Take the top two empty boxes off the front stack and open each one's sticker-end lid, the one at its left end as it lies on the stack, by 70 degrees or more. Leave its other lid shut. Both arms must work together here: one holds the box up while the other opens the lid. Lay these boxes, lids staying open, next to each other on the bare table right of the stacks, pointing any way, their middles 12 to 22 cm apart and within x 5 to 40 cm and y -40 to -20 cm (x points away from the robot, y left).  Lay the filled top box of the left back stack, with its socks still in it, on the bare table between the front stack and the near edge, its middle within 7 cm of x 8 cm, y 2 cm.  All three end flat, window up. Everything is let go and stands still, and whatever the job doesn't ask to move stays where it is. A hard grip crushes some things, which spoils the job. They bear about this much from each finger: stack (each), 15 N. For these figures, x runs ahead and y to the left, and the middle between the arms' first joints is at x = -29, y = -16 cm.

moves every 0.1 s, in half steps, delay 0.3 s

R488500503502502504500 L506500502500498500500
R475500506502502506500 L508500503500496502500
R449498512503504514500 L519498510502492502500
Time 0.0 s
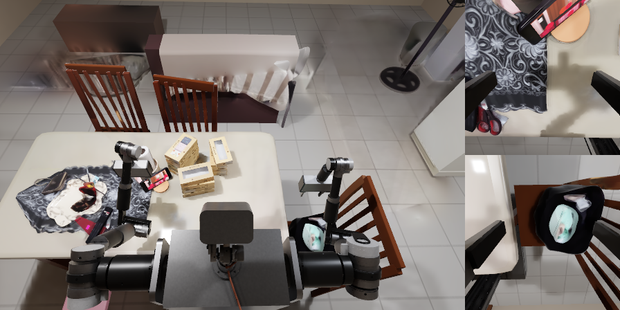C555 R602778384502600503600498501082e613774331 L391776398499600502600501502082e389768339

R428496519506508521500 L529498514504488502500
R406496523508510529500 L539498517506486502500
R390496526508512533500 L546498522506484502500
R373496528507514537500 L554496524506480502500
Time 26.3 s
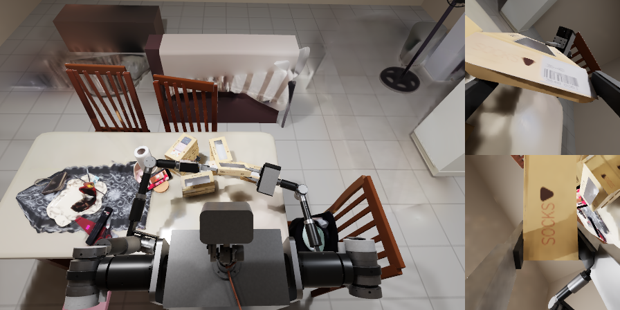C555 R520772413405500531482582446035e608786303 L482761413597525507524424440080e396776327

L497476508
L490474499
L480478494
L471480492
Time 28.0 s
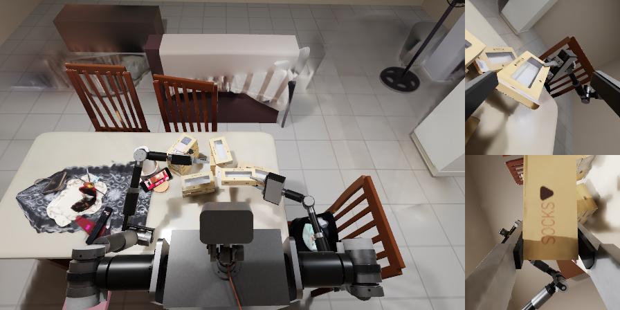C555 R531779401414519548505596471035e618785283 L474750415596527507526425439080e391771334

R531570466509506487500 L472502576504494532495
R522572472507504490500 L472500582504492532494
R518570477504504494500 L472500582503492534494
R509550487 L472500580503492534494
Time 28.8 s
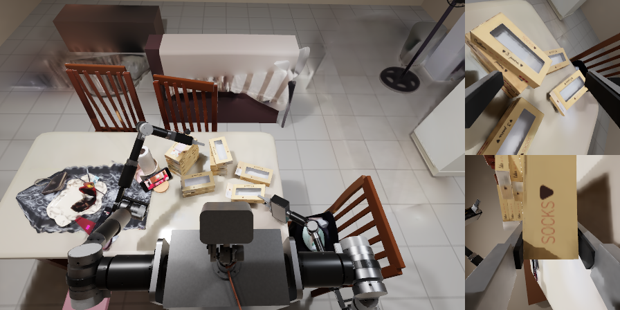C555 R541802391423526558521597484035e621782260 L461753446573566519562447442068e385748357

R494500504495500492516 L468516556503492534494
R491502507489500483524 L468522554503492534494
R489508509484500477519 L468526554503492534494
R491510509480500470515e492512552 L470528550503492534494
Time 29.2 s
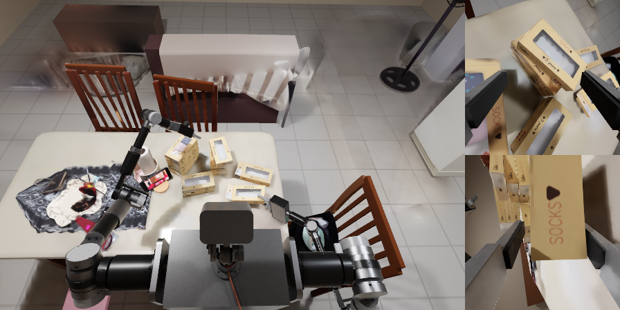C555 R541803391424530558523596482051e621783263 L455755458555580524576465445061e387737365

R493516510477500466510e477516562 L470528546503492534494
R499506508484500475500 L475524540502494528494
R506502502489500483500 L479522535502494524494
R517504489493500489500 L486516523501496516495e529484508
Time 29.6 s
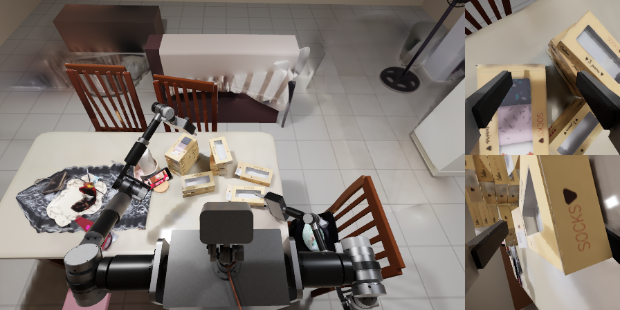C555 R539808392433555550543584467079e622784271 L448762468531591528585487449053e391727371

R525498484496500494500 L491510513501498510500e526492504
R532498478 L498504506
R534498475498500498500
R530482476
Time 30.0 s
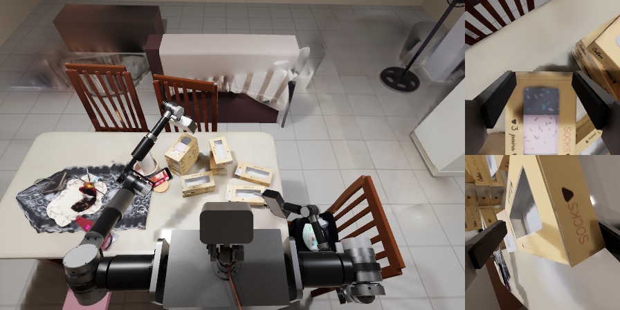C555 R541808391438563547550578463079e621785276 L445765473519593530588498452048e396722373

R525468482
R517474491
R508488497e496500496
R500496498e490502497
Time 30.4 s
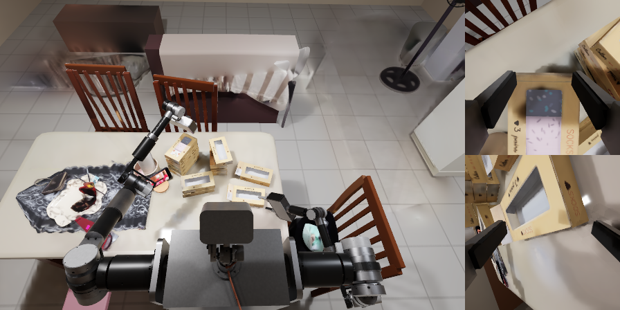C555 R548804386439564546551577462079e626783272 L445765474517594531588499453047e397722373

hold
hold
hold
R498482502502502502500
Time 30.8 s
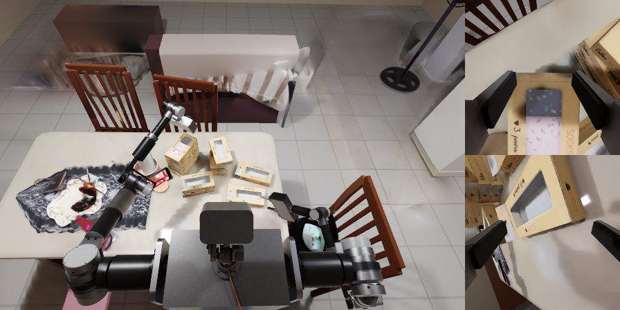C555 R549803385439564546551577461079e626783272 L445765474517594531588499453047e397722373

R494464502506502506500
R486444503509504509500
R482432503509504511500
R475438506507504511500
R471450508505504508500
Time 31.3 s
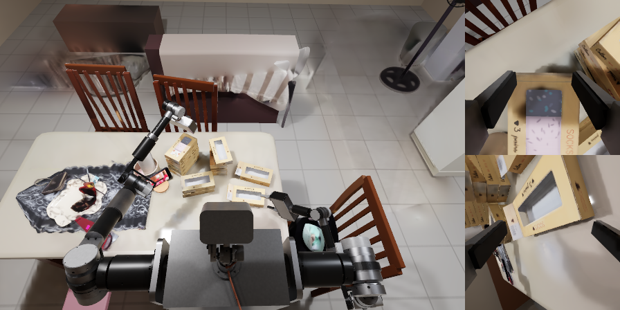C555 R548797385438561549549579463079e626783271 L445765474517594531588499453047e397722373

R451458514506502506500e445516514
R434462519506502506500e428518523
R412462527505504508500
R397464532506504506500
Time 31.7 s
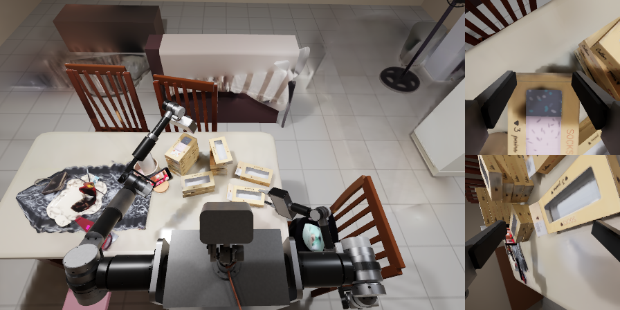C555 R542786387435554554542584466079e620784273 L445765474517594531588499453047e397722373

R377462535504502506500
R369462540504502506500
R358462543506502506500
R352466543504500506500e372484546
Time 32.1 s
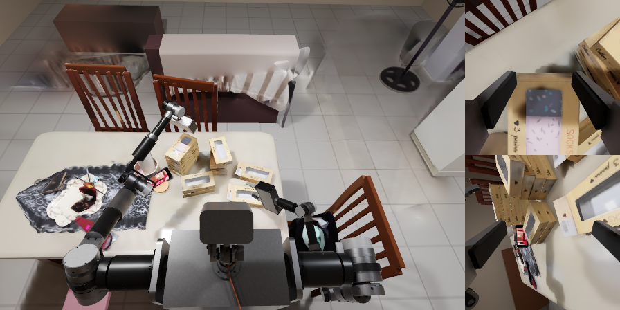C555 R524779393435550557538587468079e602787280 L445765474518594531588499453047e397722373

R348468544504500504500e380476549
R348466544504502504500
R354470543504500504500
R358474541502500504500e433466569
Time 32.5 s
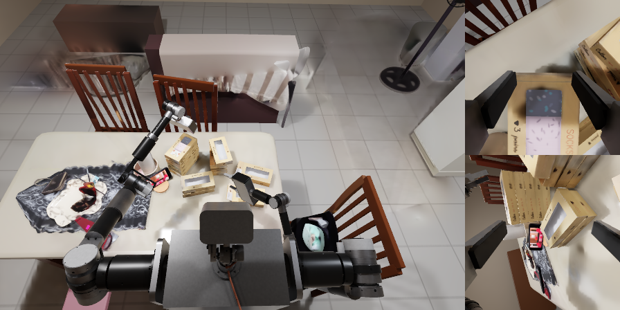C555 R491772404435546560534589470079e576785292 L445765474518594531588499453047e397722373

R369476540502502504500e450466576
R379478539
R397482530
R410482525502500502500e467464558
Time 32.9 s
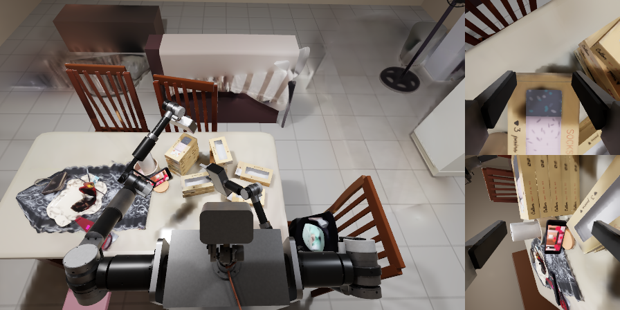C555 R465768412434543562531590470079e560779302 L445765474518594531588499453047e397722373

R432486521e491476560
R453492516
R475494508
R490496501e521498534
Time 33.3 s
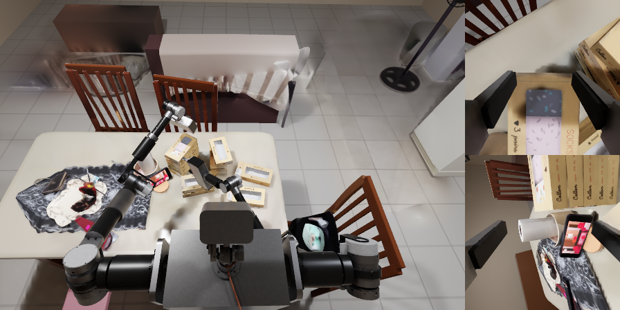C555 R443764419434542562531591472079e551772315 L445765474518594531588499453047e397722373

Re528502532
R504500504
hold
hold
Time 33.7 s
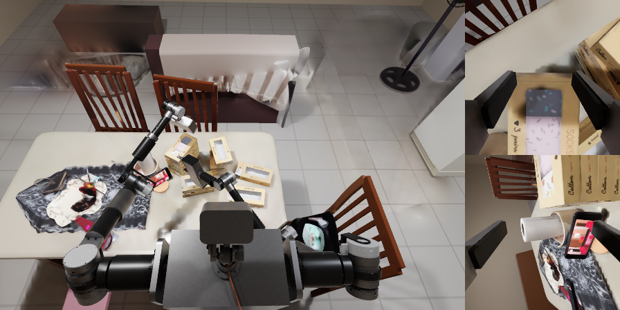C555 R440764420434541563530591471079e552770320 L445765474518594531588499453047e397722373

hold
hold
R494514502506500506500 L505510508502500498500
R486526501509500511500 L509516517504500498500
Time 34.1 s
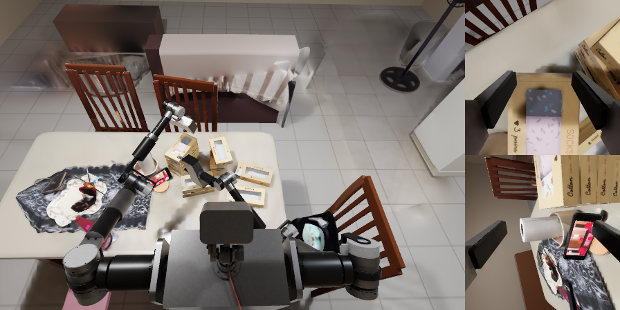C555 R440764420434542563530591472079e553770322 L445765474517594531588499453047e397722373

R478550500513500515500e534520499 L514528523508502497500
R470560502519500519500e536518501 L518538529510502495500
R474562504519500515500 L513542519506500496500
R475550506517500515500 L507538511
R475534508513500513494 L500536502
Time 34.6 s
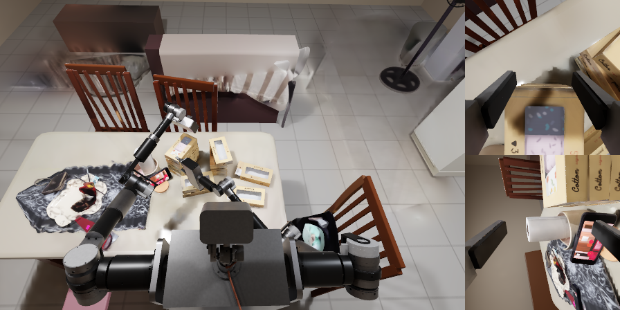C555 R435771421430525567518597482079e557773320 L447771479520591536588499452047e398724373

R479524512509500511494 L498534496
R479512516507500509493 L497524490
R481510519507500509495 L493514487
R487506513506500506500 L491506487
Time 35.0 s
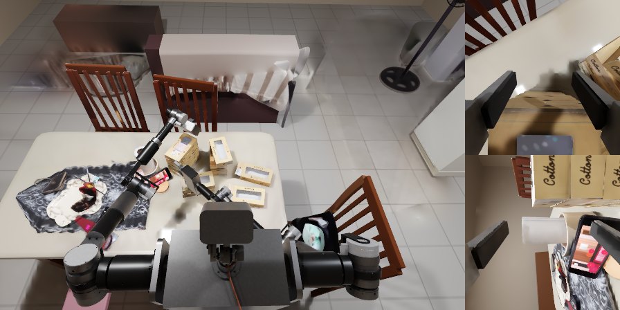C555 R431779423429511569508599492075e557773320 L448778480521591537588499452047e399727372

R493504510 L489504483
R498502504 L486502477e483534483
L482502475500496498500
L478502470500492498500
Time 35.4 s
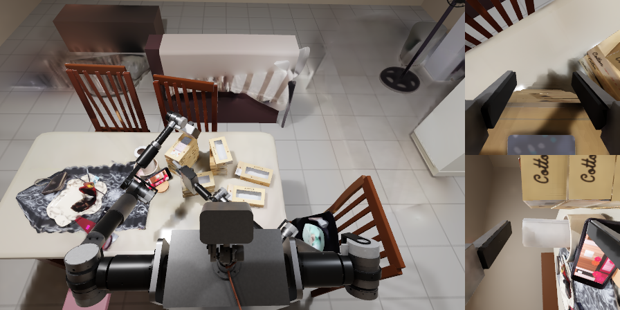C555 R428781426428506570504600496070e554771321 L447779477521590537587499451047e397732369

L475504466500492500500
R500500500500500500493 L476504468500492500500
R500500500500500500493 L476504470500490500500
R500500500500500500488 L482504477500492500500
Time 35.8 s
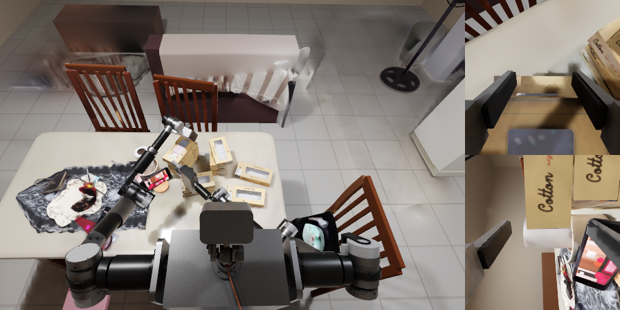C555 R428780426428505570504600496070e554771322 L443779471520590538589499455047e393738366

R500500500500500500490 L485504481500494500500
R500500500500500500486 L493502489
R500500500500500500489 L496502498
hold
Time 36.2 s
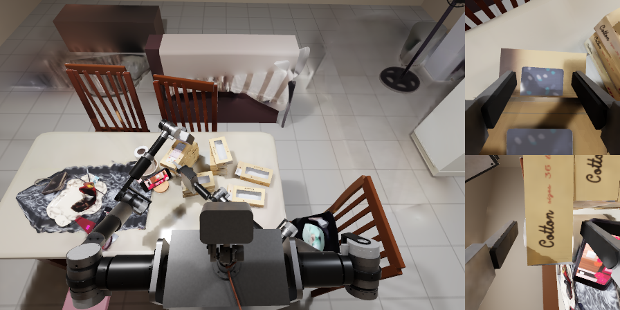C555 R428780426428505570504600496057e554771322 L440779467518590540591500459047e389743362

hold
hold
hold
R496500500502500502495 L502494502
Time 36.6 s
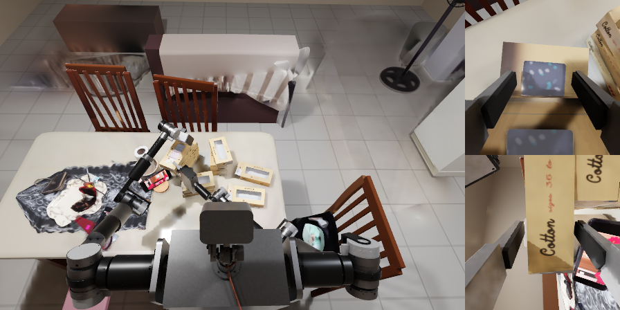C555 R428780426428505570504600496046e554770322 L439779466518590540592500460047e388743362

R494496498504500504495 L504488504
R494498498502500502494 L503480508
R494498498502500502494 L505472510
R496498498502500502494 L504462506
R498500500500500500495 L502456500
L500444496500500500517
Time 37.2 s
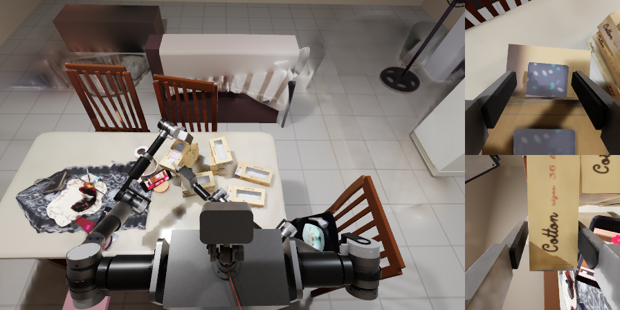C555 R426779426428502569502600498038e553770321 L438777467517590540592500461047e389742363

L500434494500500500517
R500492496 L500434494502500500518
R503482492 L502438494502500500514
R505466486502500502495 L502456496500500498508
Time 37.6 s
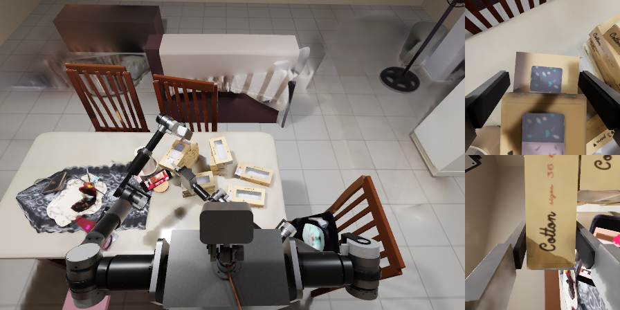C555 R426779425428502569501600499035e553770321 L438766466516591539592500461064e389737366

R505454482504500502507 L500474498500500498505
R503468486 L500488500
R503484492
R502494498
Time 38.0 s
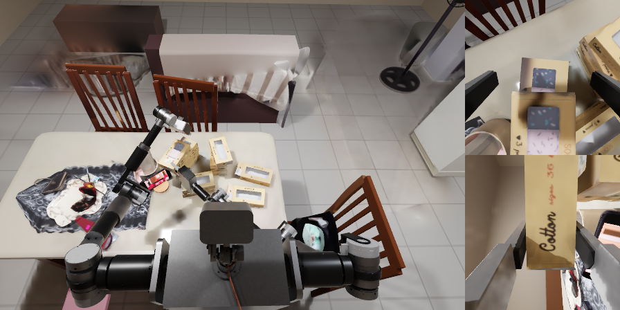C555 R426773423428501569501600499035e553771319 L439756465517590539592500461081e389733368

hold
hold
hold
hold
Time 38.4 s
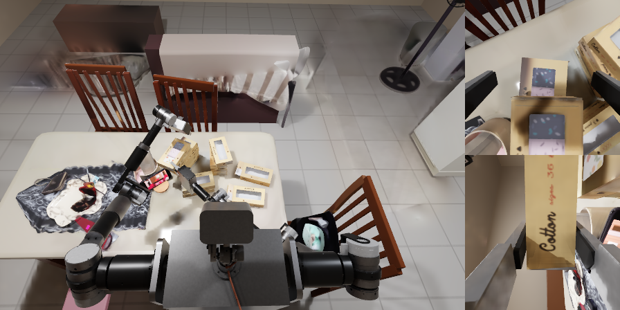C555 R427771422428501569500600499035e554772318 L439756465517590539592500461081e389733368

R507498485498496498500
R514496469498494498500
R530492444498490496500
R540492425494484494500
R547492415495482492500
R551496414495482490500
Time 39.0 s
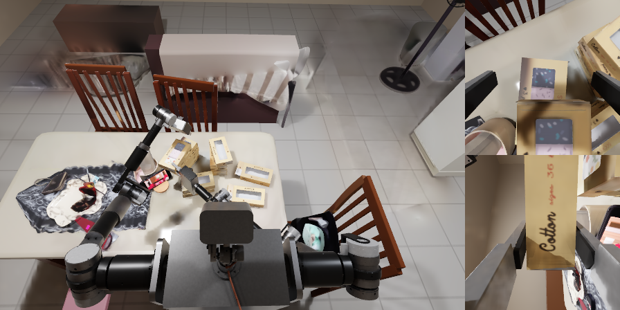C555 R430770416425503566502600498035e562775318 L439756465517590539592500461081e389733368

R549500413493480489500
R549508415493478487500
R551514412495476486500
R553522410493476483500e587496523
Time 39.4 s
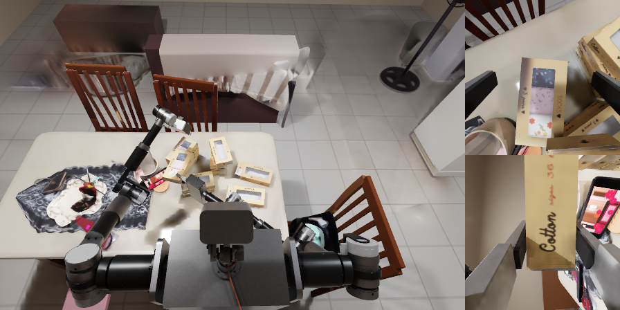C555 R440769397417512554510599492035e581780321 L439756465517590539592500461081e389733368

R551524410495476486500e577496510
R551526412495476488500
R553540410495476488500
R553550408499478490500e570502475
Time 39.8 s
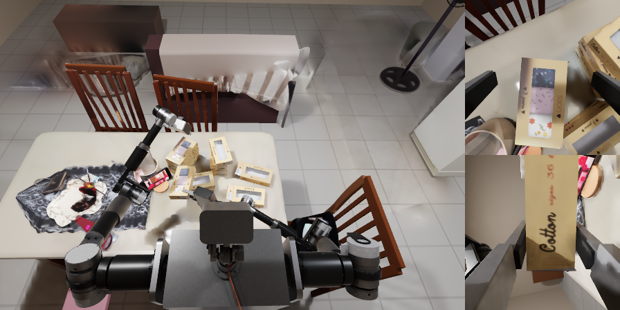C555 R450772378410523538521597491035e600780326 L439756465517590539592500461081e389733368

R539562435498484494500e546514451
R523568462496492498500
R511576485
R504582496
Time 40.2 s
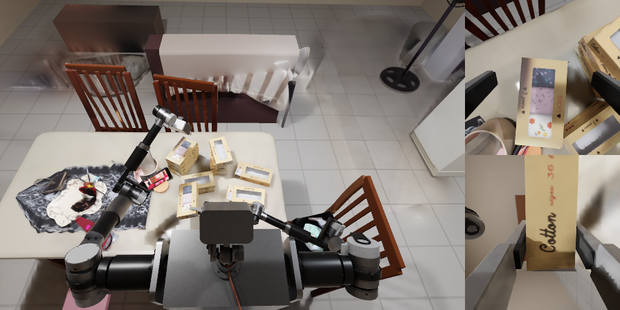C555 R459782358407530522530595493035e613779325 L439756465517590539592500461081e389733368

R500576498e497516462
R500564498e489520455
R500544498
R500528500
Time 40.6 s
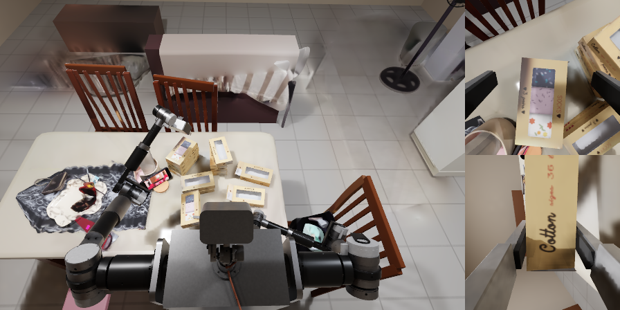C555 R461798358407531521531595494035e617780321 L439756465517590539592500461081e389733368

R500516500e490510473
R500510500e485516461
R496502500496500494518
R492500501497500488518
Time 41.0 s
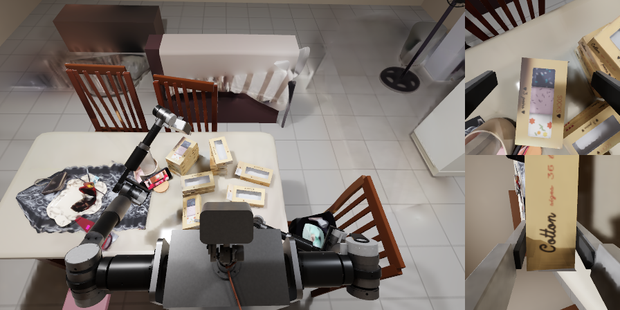C555 R461805358407531521531595493035e616782316 L439756465517590539592500461081e389733368

R486498505495502482524e439518455
R484504503494500473518e425516462
R486502503492502473514
R492506503492502471509
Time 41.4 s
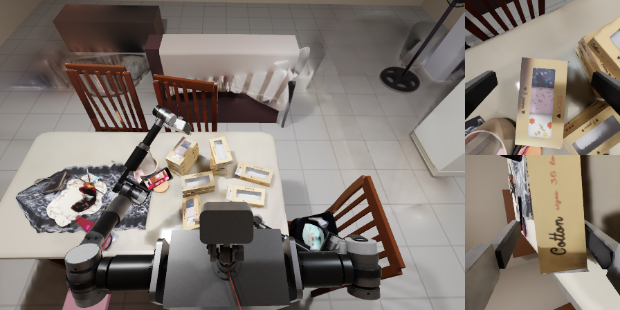C555 R460807358411541520541591492066e608785310 L439756465517590539592500461081e389733368

R498504502496500478500
R502500500497500486500
R514502497497500490500
R522498496499500492500
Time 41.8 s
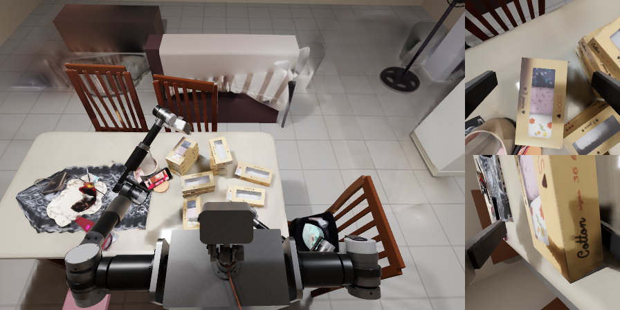C555 R458808357421559517558581487080e597786307 L439756465517590539592500461081e389733368

R529494494
R535494495
R533482494e517504485
R531468494e511502489
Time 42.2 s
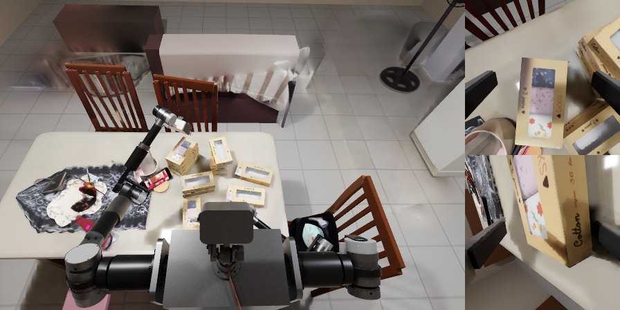C555 R462808356425564517563577487080e596786308 L439756465517590539592500461081e389733368

R516474495
R506490500
R502498500
hold
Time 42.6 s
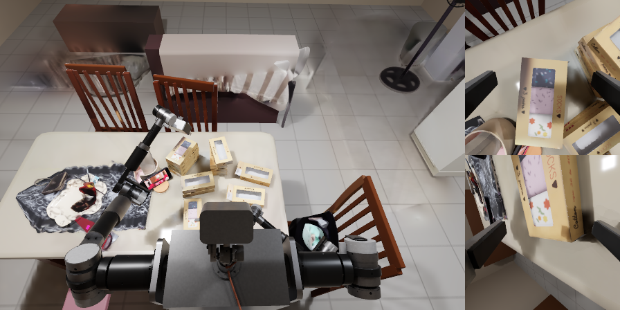C555 R468802356425564517562577487080e600786307 L439756465517590539592500461081e389733368

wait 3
R506486498
R512474497
R524452496
R533436492
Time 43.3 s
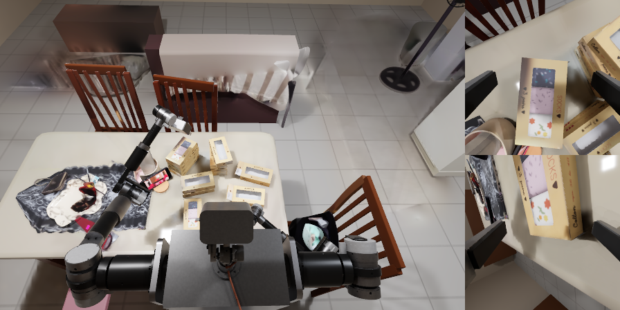C555 R469802355425564517563577487080e600786307 L439756465517590539592500461081e389733368

R535430495
R535430495
R526446498e490500501
R518460499e486502495
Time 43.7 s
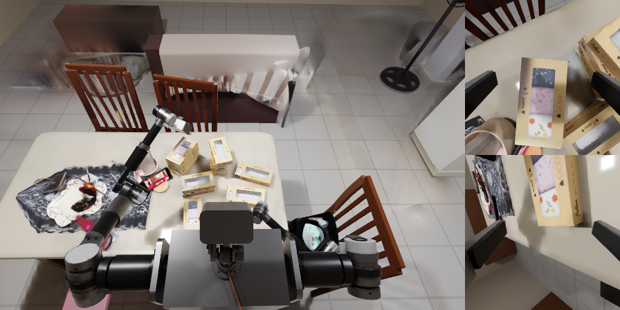C555 R475790353425564516563577486080e602786309 L439756465517590539592500461081e389733368

R508480497
R502494498
hold
hold
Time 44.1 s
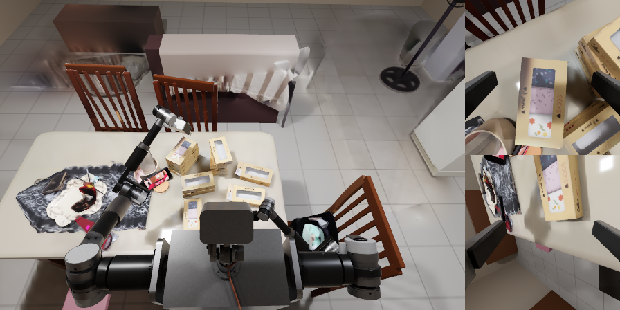C555 R479781353425564517563577487080e601785310 L439756465517590539592500461081e389733368

hold
hold
hold
hold
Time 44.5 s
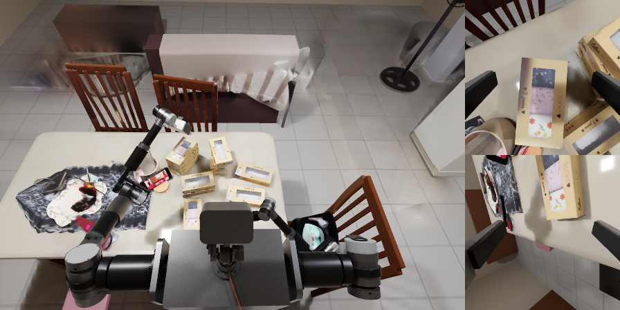C555 R479781353425564517563577487080e601785310 L439756465517590539592500461081e389733368

hold
hold
hold
hold
